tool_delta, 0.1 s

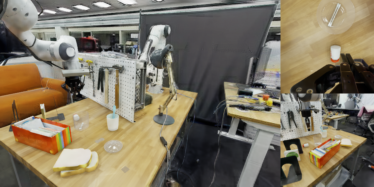R -393 300 805, 1 100 -2, -83 0 -56, 4. Camera 481, 1 31 95, 100 -4 0

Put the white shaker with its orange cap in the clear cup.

R457491558501498500541
